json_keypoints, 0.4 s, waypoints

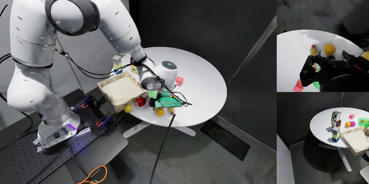R 478 -300 66, -1 -2 -100, -75 66 0, 88. Camera 55 -542 758, 46 48 -75, 73 -69 0
{"arm": {"points": [479.4, -297.5, 186.2, 518.2, -336.0, 66.5, 437.0, -264.5, 66.0]}}

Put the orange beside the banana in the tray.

{"arm": {"points": [481.4, -298.7, 138.0, 522.2, -335.5, 18.5, 442.9, -262.5, 17.5]}}
